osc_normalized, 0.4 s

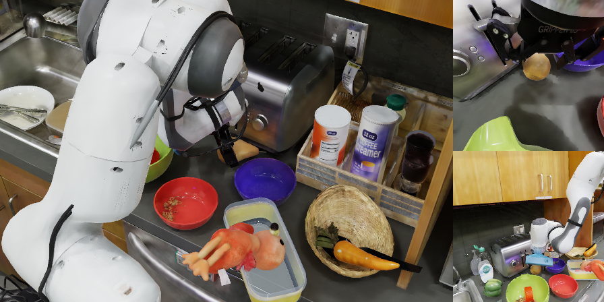R 531 266 38, 33 -5 -94, -50 -86 -13, 85. Camera -175 -479 978, 50 54 -68, 73 -68 0

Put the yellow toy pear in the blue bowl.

[0.000, -0.002, 0.005, 0.001, 0.000, 0.005, -0.96]
